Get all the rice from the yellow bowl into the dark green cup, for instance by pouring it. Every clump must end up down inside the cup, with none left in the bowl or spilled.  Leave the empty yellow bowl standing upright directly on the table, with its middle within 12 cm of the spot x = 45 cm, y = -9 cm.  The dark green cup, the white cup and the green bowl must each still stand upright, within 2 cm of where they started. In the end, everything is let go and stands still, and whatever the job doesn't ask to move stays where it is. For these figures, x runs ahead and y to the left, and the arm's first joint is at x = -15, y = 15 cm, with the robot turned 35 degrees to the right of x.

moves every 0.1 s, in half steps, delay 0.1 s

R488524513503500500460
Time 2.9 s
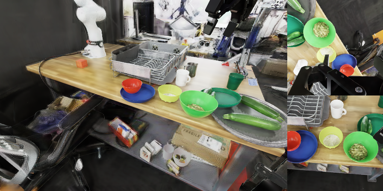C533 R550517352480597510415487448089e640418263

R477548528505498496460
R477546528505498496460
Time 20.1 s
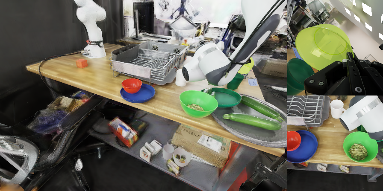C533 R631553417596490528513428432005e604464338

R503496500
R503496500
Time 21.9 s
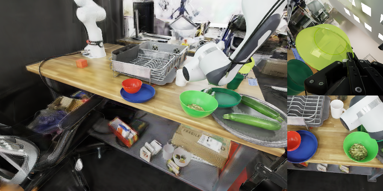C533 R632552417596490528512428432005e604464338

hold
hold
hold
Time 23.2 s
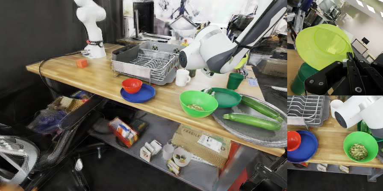C533 R619546415592511537537446425005e607449329

R427518451547496580496
R421524451548500583496
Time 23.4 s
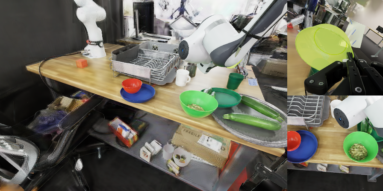C533 R612547412587524543549463421005e609443325

R415528454544506585496
R408530456541510585496
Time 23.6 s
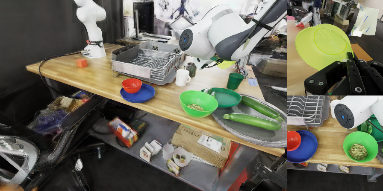C533 R605549410580537547556483419005e611438321

R399530458537516587496
R394530461533520589496
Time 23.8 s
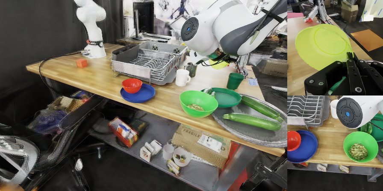C533 R597552407571550550556502417005e613435317

R386530462530526590496
R382528464526530589496
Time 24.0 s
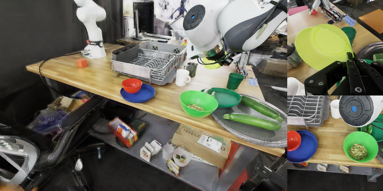C533 R590554405563559551553516417005e614433315

R378528466520534590496
R372526467516536589496
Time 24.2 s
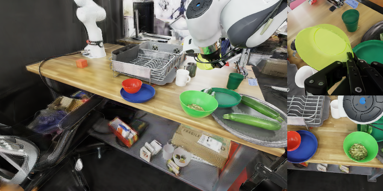C533 R578556402548571552539536415005e616431312

R371524469509540589496
R368522469504542588496
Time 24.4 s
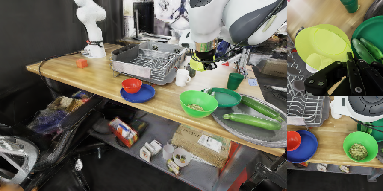C533 R568558400534579551524546414005e616430311

R369522472497544588496
R368522474493546587496
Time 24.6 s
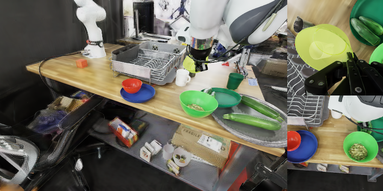C533 R557559397520585549506549413005e617430311

R370526478488548583496
R369534482483552580496
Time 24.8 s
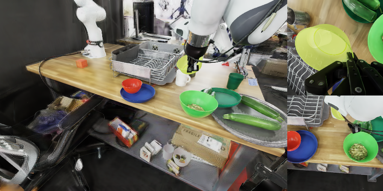C533 R548559395505588547487547413005e617430312

R377552488481556568496
R382566497480558557496
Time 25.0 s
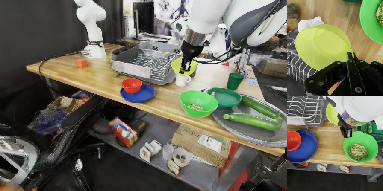C533 R539561392493590543469539414005e617432314

R401580509485550541496
R416590515488542526496
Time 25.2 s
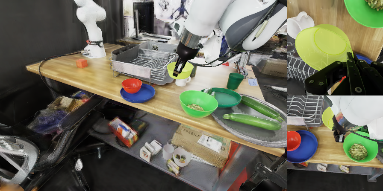C533 R533564391487591540454531417005e614434317

R440594520494530515496
R456594522497520508496
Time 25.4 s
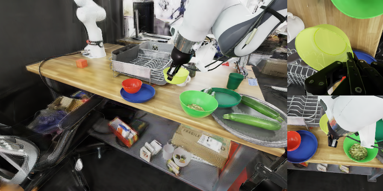C533 R528570390487591539446526420005e611438320

R469592525499512504496
R479592524500508503496
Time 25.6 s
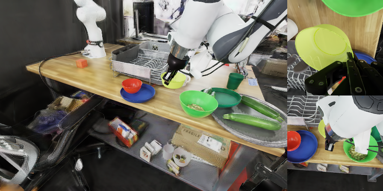C533 R527575390487591538444525421005e608441322

R484590525500506503496
R485588524502506501496
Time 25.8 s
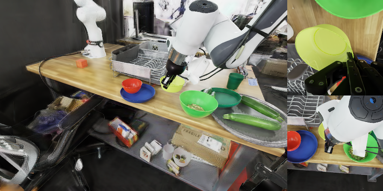C533 R527580390486591538444525421005e606444324

R486576522502506501496
R484566521502506501496
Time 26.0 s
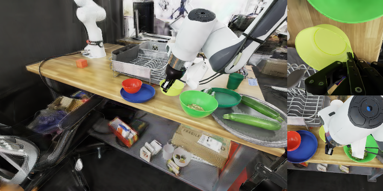C533 R527585390486592538443524421005e605447326

R484548521503506502496
R486534522503504502496
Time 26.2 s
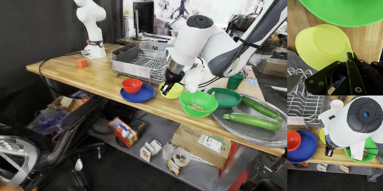C533 R526588390486592538443524421005e603449327

R489526522
R490522520
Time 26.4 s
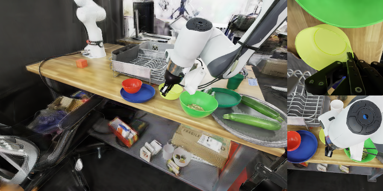C533 R526588391485591538443524421005e603449328

R491522518503506500496
R492522517503506500496
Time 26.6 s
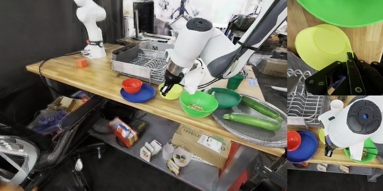C533 R526588391485591538443524422005e602450328

R492520514
R494516511
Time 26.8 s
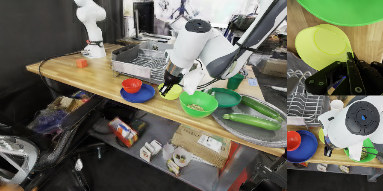C533 R525590392486591539442524422005e601451328

R497510508
R501502506
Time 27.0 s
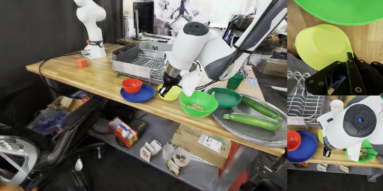C533 R524591393486591539441524423005e601452328

hold
R506500499
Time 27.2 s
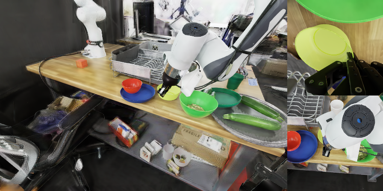C533 R524591393486591539441524423005e600453329

R505500496
R505500496
R505500496
R504498498
R504498498
R504498498
R504498498
R504498498
R504498498
R502498497
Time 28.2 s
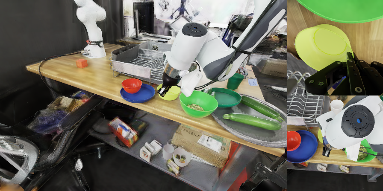C533 R524591393486591540441525423005e600453329

R502498497
R502498497
R502498497
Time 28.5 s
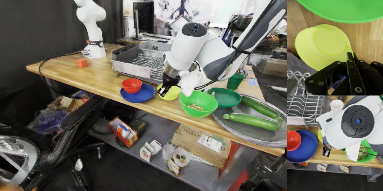C533 R524591393487591540441525423005e600453329

R502498497498500499540
R502498497498500499540
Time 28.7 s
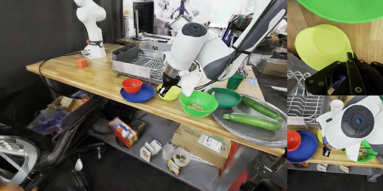C533 R525591393487591540441525423006e600453329

R503488492500500500540
R502478491499498502540
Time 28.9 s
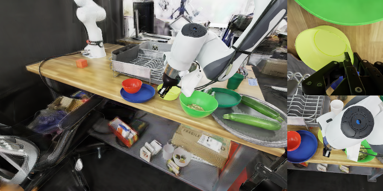C533 R525592393488591540441525423024e600452328

R510450487499500502540
R518426483499502502540
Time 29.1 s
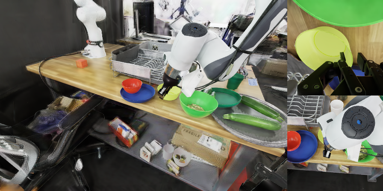C533 R525590392487591539440525424041e601451328

R532406487497514498540
R547396490495524496540
